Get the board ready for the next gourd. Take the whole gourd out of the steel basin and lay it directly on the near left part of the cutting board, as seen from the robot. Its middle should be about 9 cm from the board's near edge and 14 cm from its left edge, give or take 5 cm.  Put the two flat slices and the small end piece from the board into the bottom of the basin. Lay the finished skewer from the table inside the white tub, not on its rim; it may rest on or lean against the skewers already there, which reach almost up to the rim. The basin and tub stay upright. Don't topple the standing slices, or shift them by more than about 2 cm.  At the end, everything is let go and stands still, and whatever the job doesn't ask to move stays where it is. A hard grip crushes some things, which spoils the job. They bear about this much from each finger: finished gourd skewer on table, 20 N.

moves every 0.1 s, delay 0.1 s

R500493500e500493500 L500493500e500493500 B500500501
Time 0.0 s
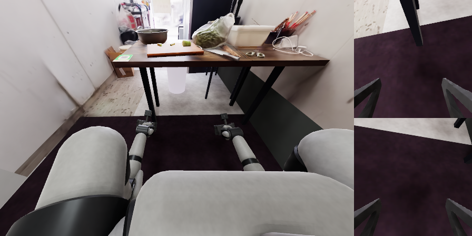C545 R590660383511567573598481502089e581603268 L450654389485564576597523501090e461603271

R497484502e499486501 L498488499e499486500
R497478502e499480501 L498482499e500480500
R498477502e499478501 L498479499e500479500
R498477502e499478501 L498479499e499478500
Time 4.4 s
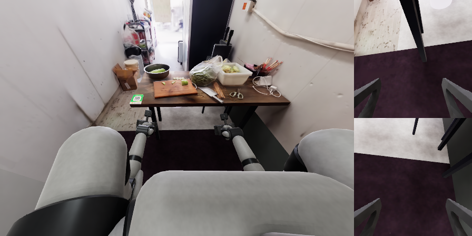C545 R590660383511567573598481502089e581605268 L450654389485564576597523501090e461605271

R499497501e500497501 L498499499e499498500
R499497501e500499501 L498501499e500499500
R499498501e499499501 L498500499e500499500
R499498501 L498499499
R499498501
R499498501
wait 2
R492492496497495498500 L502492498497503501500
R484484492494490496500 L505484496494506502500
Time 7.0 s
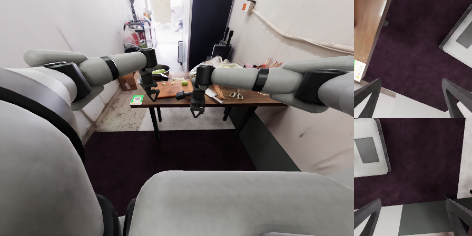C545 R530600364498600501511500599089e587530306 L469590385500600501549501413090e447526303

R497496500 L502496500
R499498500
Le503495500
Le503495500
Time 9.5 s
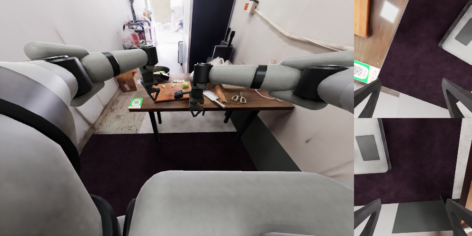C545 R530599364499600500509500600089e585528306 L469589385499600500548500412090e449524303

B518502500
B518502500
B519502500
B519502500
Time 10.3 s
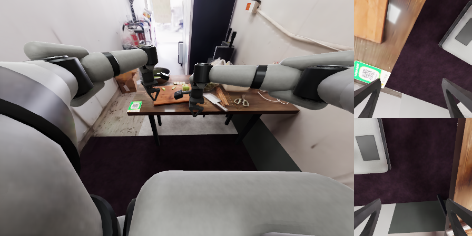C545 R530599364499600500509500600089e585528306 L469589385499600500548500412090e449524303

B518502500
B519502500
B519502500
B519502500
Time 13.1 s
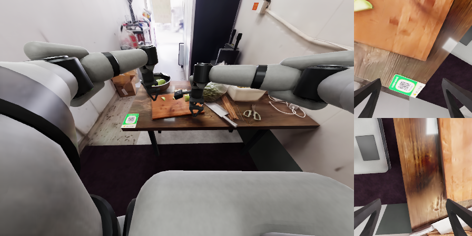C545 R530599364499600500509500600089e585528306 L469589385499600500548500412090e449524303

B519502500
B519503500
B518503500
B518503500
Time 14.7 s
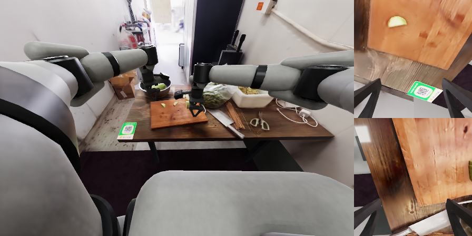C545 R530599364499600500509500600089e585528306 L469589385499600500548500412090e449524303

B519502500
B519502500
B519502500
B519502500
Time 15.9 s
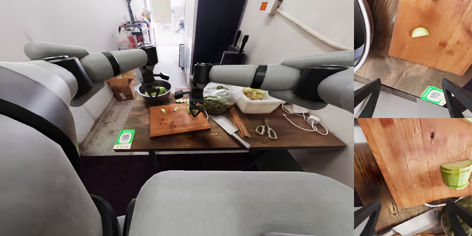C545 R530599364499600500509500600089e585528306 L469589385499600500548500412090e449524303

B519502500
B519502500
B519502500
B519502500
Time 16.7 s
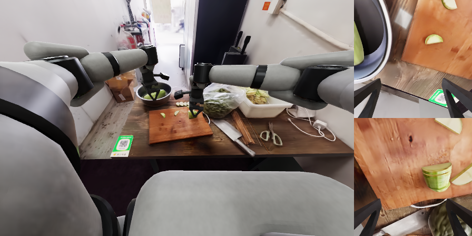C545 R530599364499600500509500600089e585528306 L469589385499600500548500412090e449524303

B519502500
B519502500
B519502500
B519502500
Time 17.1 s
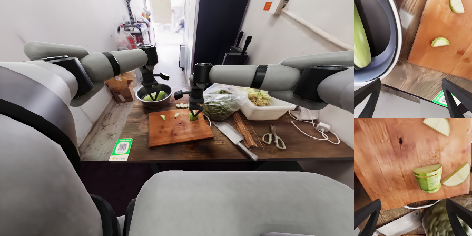C545 R530599364499600500509500600089e585528306 L469589385499600500548500412090e449524303

B519502500
B519502500
B519502500
B518502500
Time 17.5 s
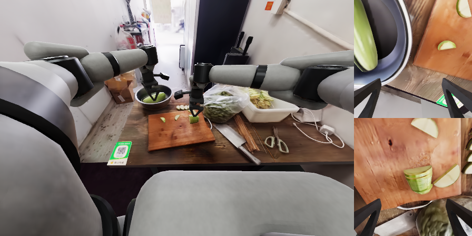C545 R530599364499600500509500600089e585528306 L469589385499600500548500412090e449524303

B518503500
B518503500
B519503500
B519502500
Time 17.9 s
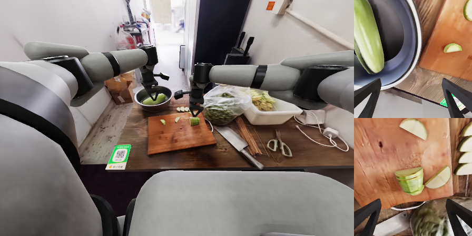C545 R530599364499600500509500600089e585528306 L469589385499600500548500412090e449524303

B519502500
B519502500
B519502500
B519502500
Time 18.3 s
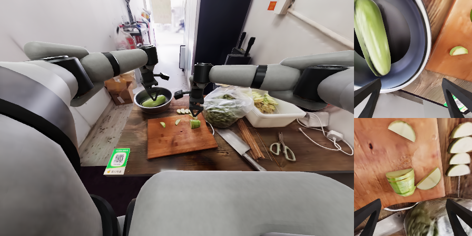C545 R530599364499600500509500600089e585528306 L469589385499600500548500412090e449524303

B519502500
B518502500
B518503500
B518503500
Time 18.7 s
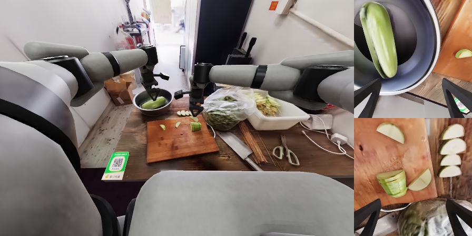C545 R530599364499600500509500600089e585528306 L469589385499600500548500412090e449524303

B519503500
B519502500
B519502500
B519502500
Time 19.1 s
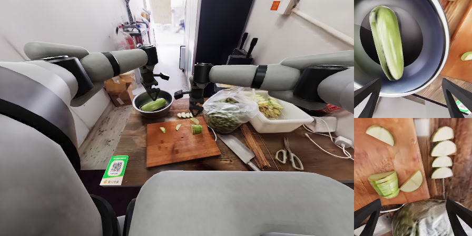C545 R530599364499600500509500600089e585528306 L469589385499600500548500412090e449524303

B519502500
B519502500
B519502500
B518502500
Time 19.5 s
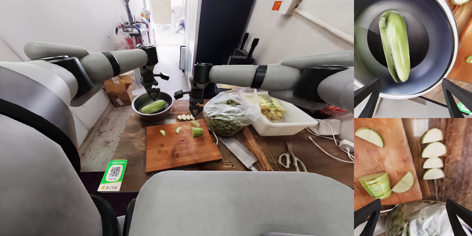C545 R530599364499600500509500600089e585528306 L469589385499600500548500412090e449524303

B518502500
B518503500
B519503500
B519503500
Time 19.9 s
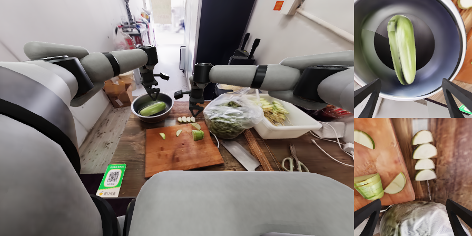C545 R530599364499600500509500600089e585528306 L469589385499600500548500412090e449524303

B519502500
B519502500
B514502500
B509501500
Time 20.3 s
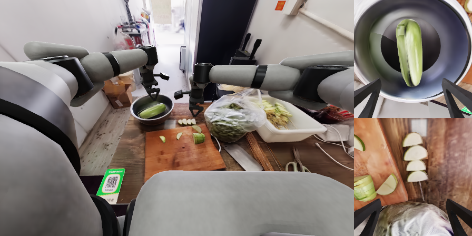C545 R530599364499600500509500600089e585528305 L469589385499600500548500412090e449524302

hold
hold
hold
hold
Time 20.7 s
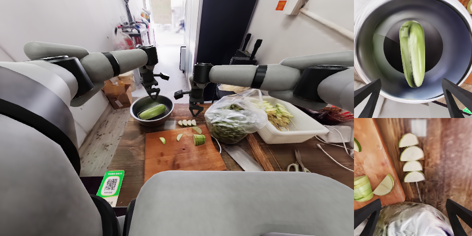C545 R530599364499600500509500600089e585528306 L469589385499600500548500412090e449525303

L498509498500499500500
L495519496500497500500
L494536493499495499500
L492547492499494499500
L495548494499496500500
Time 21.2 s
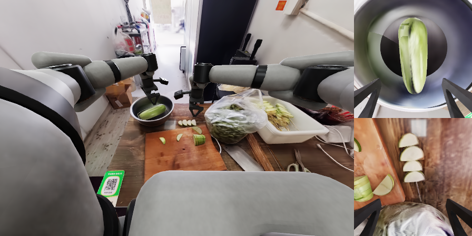C545 R530599364499600500509500600089e585528306 L467601383499600501552501415090e448530303

L498544495
L501534498
L501527500
L500517502
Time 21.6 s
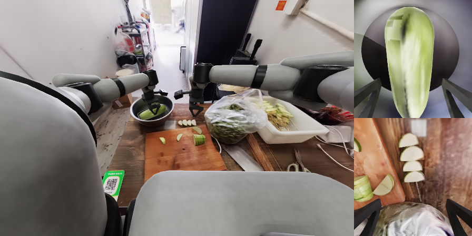C545 R530599364499600500509500600089e585528306 L466616382500600499554499416090e447539304

L501511502
L500504502501500500460
L500501501501500500460
L500499501501500500466
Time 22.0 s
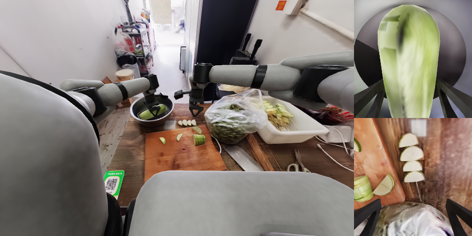C545 R530599364499600500509500600089e585528306 L466619382499600499554500416062e448541305

L500499501500500500479
L500499501500500500479
L500499501500500500479
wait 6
L500488500
L500476500
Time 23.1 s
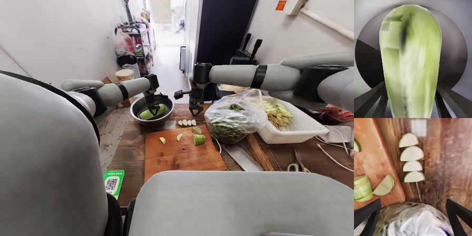C545 R530599364499600500509500600089e585528306 L467618382499600499554500416062e448539304

L500454499
L500434502
L502429491502502500490
L504435477502505500490
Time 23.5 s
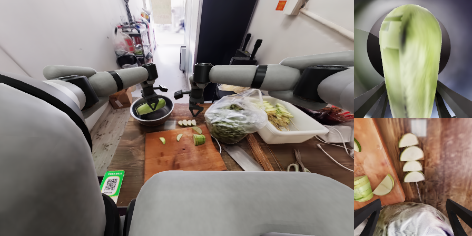C545 R530599364499600500509500600089e585528306 L467599381499600500552500414062e444530301

L506462454500511500490
L505483442500515500490
L506497436500515500490
L505498439501515501490
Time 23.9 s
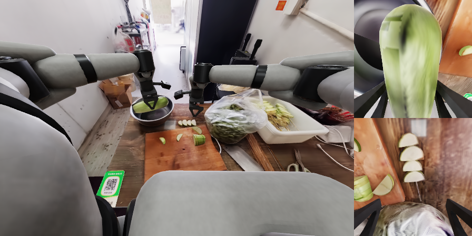C545 R530599364499600500509500600089e585528306 L472591358500600498533498406062e434519288

L510499442502516501490
L515502442502516500490
L521508445501511500490
L526512448501506500490
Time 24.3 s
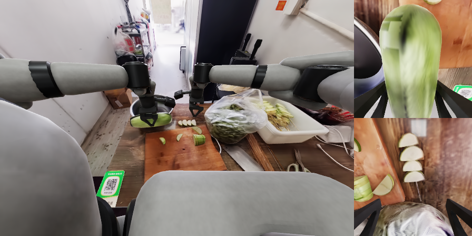C545 R530599364499600500509500600089e585528306 L479594333500600499511499401062e427517278

L532518453
L537523454
R497509500500498502495 L536524460
R494519500500497504495 L536522463e512542532
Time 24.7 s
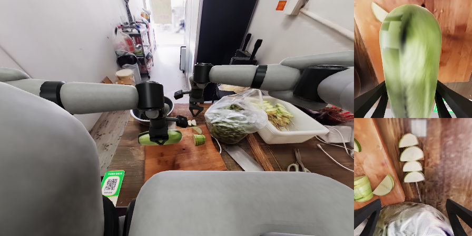C545 R529600364498600500508500600087e586530306 L492603316500600500510500400062e427525281

R494530500500496505494 L527519474e512540525
R494535500500496506494 L520516480
R496531501500498504494 L511513489
R500528500500500502494 L506512491
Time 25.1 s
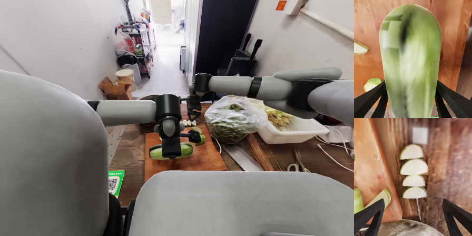C545 R526612363491600499502501600078e587537306 L502610307501600500509500400062e431538289

R500520501500500501494 L500510497e504498503
R498515500500500500494 L499510496e503492502
R499507501501500500494 L500503499
R499502501501500500494
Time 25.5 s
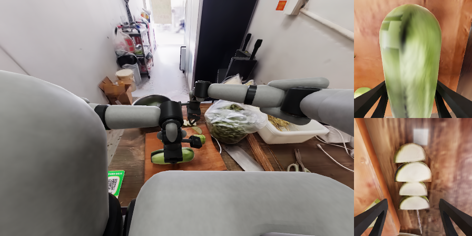C545 R526617364491600499503501600068e586541306 L501614306500600499509499400062e432540291

R501501501500500500494
R501501501
hold
hold
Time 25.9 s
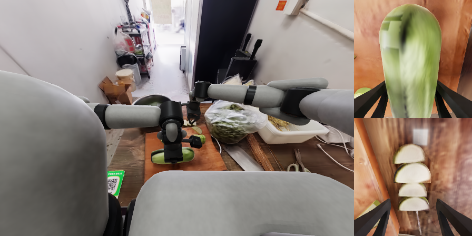C545 R526618364491600499503501600062e586542306 L501614306500600499509499400062e432539291

hold
L500499500500500500527
L500499500500500500527
L500499499500500500521
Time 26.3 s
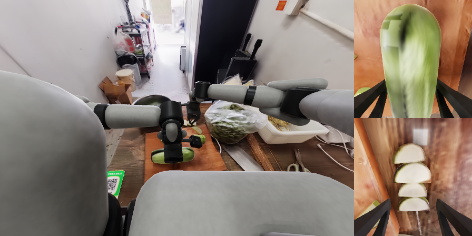C545 R526618364491600499503501600062e586542306 L501614307500600500509500400084e432539291

hold
hold
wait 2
R499504500501500504500 L500486499
R498508500501501507500 L500473499
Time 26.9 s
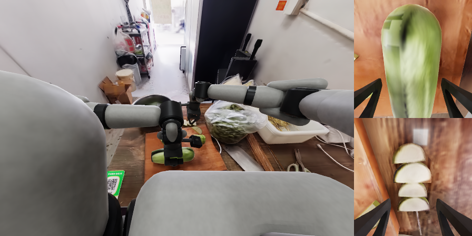C545 R525619364489599500502500600062e587543306 L502612306501600499510499400087e432535290

R500511497499501506500 L496459505501504501500
R503511498499502504500 L492453509501507501500e501423479
R501508499500501503500 L488470519502518501460e503414463
R501508498 L483490527503529501460
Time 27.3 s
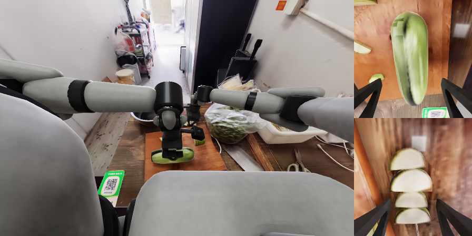C545 R525623364483599501503499600062e589547305 L502598309502600499494499400073e432519284

R502504499499501500495 L477501530502531502465
R502501500499501500495 L479503530502531502486
R501498500500500500494 L479507528501531502500
R502498500500500500494 L478510524500531502500
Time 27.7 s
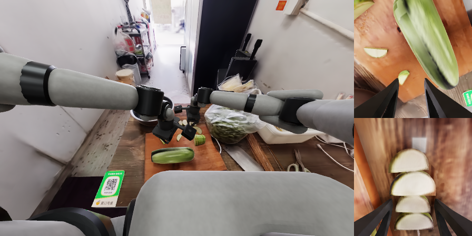C545 R525624364482598501502500600056e589548305 L495601321501600500449501414038e432507274

R501498499500500500494 L480508522500527501500
R501498499499501500494 L482508518499523502500
R501498500500501500494 L487506513499517502500
R500499499500500500494 L491505510500513501500
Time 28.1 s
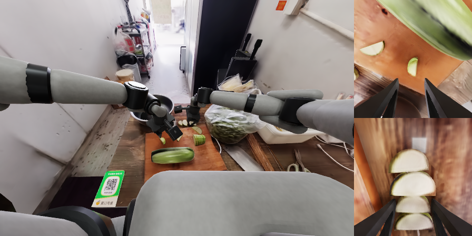C545 R525624364482598501502500600046e589548305 L488604329501600501423501436038e431508274

R501499500 L495503504499508501500
L496502503500504501500
L499500502
hold
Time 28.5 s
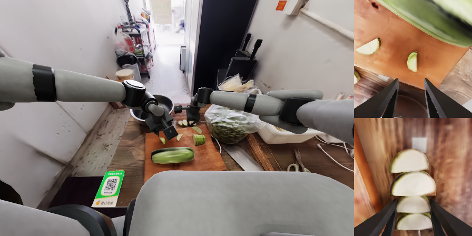C545 R525624363482598501502500600044e589548305 L487605330500600500418500442038e431508275

hold
L498500500
L498499500
hold
hold
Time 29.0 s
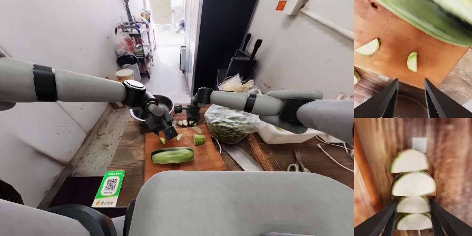C545 R525624363482598500502500600044e589548305 L487605330500600501418500443038e432509276

R494492500500500500495 L500508499500498501500
R487485500499500500495 L501518498499497501500
R483476500 L502526497499497500500
R478469500500499501507 L502529497499497499500
R483462501 L501523498
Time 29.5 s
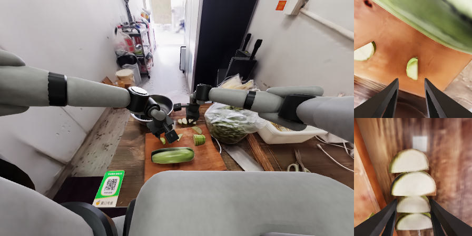C545 R523618364484599500505500600044e587544306 L487613330500600499420499440038e432512279

R487458499 L501518499
R492462500 L500512500
R496468500 L500510500
R497483498 L500505501501499500495
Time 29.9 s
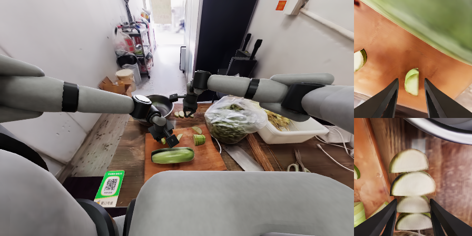C545 R518604364482598501504500600044e586538307 L487619329500600499420499440038e433515282

R499492499 L500502500501499500495
R500498499 L499500500501499500494
R499498499 L500500500501499500494
R498498499 L500500501501499500494
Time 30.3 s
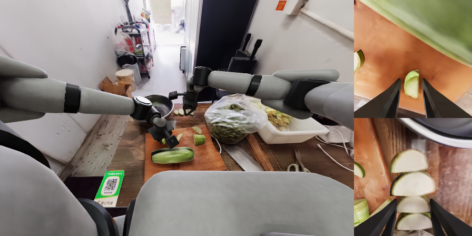C545 R519603364483598501504500600044e586537307 L487620329499600500420499440028e433516282

R498498498 L500500501500499500494
R498498499 L500499500500500500494
R499498500 L501499499500500500494
R499498500 L500499500500500500494
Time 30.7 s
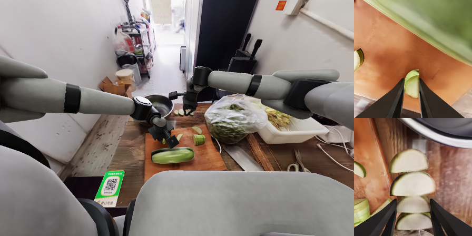C545 R519603364482598500504500600044e586537307 L487620330499600500421499439019e433516282

L500499500500500500494
L500499500500500500494
L500499500500500500495
hold
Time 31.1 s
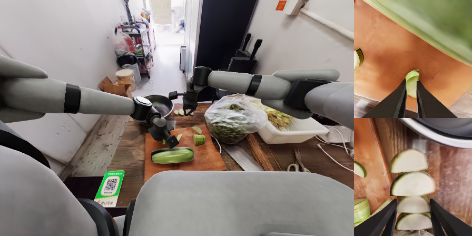C545 R519603364482598500504500600044e586537307 L487620330499600500421499439013e433516282

hold
L500499500500500500507
hold
hold
